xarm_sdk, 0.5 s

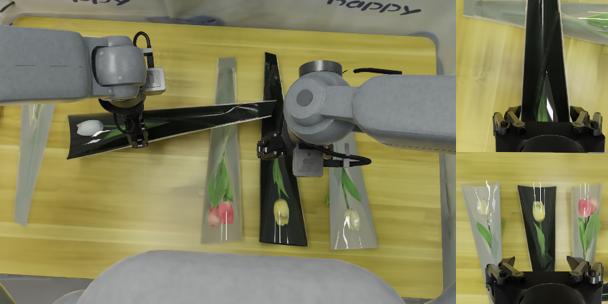R 332 -138 174, 1 -1 -100, -3 100 -1, 89. L 404 163 88, -2 -2 -100, -98 -19 2, 78. Camera 107 -29 1122, 24 1 -97, 5 -100 0
right.set_servo_cartesian([331.6, -137.6, 173.8, -179.7, 0.4, -178.5])
right.set_gripper_position(842)
left.set_servo_cartesian([404.5, 162.6, 88.2, 178.8, -1.2, -79.1])
left.set_gripper_position(744)

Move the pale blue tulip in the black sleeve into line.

right.set_servo_cartesian([331.6, -137.6, 173.8, -179.7, 0.4, -178.6])
right.set_gripper_position(850)
left.set_servo_cartesian([373.0, 149.9, 88.6, 179.5, 0.1, -43.6])
left.set_gripper_position(726)
